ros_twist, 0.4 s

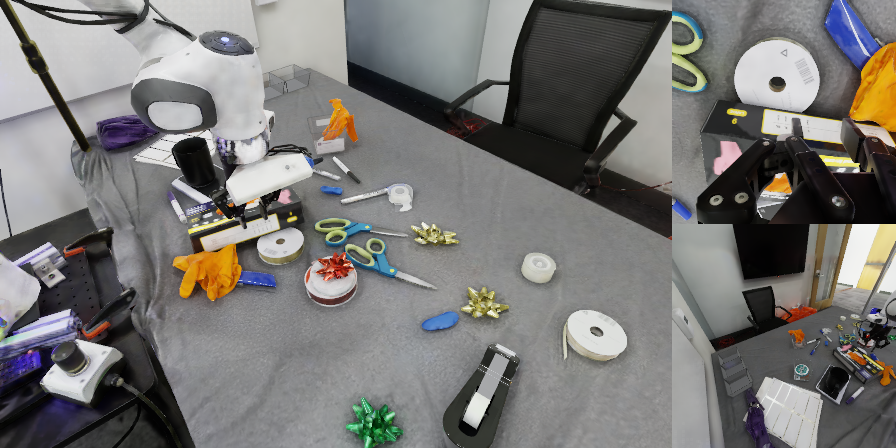R 458 -133 100, -3 16 -99, -100 4 3, 41. Camera 283 -725 590, 39 64 -66, 82 -57 -7

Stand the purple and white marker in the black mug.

twist: {linear: {x: -0.049, y: 0.132, z: -0.004}, angular: {x: 0.10, y: -0.01, z: 0.01}}
gripper: {position: 0.039}
